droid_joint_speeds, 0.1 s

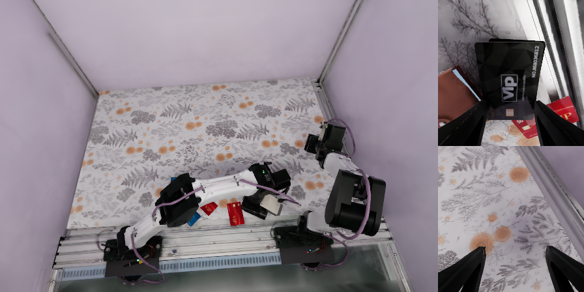R joints -20 82 36 0 0 0, 344 -433 77, 66 -25 -71, -35 -94 0, 65. L joints -75 136 116 -70 0 41, 124 -137 31, 0 0 -100, -90 43 0, 53. Camera -119 -12 912, 50 -1 -87, -7 -100 -2

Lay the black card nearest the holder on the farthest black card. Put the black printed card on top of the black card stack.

[0.00, 0.00, 0.00, 0.00, 0.00, 0.00, 0.29, 0.00, 0.00, -0.04, 0.03, 0.00, 0.00, 0.59]
